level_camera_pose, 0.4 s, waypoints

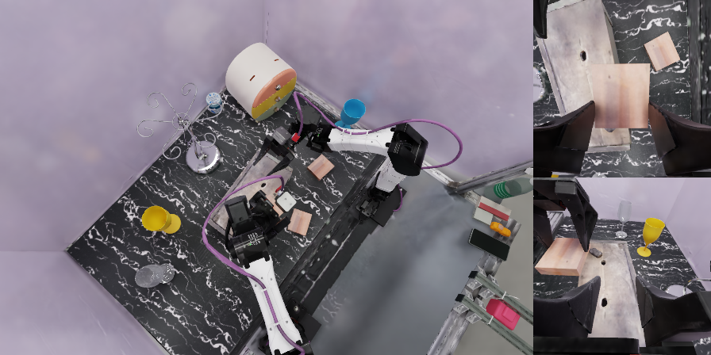R -2 797 264, -69 0 -72, -72 -13 69, 50. L 7 830 124, 40 75 52, 69 12 -71, 72. Camera 1056, 1 96 28, 100 -1 0
R500699316431500428428487569050 L502708281540575552569512429072

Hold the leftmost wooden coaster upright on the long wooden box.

R501706313436501423437442552050 L493703287535575556571518431031
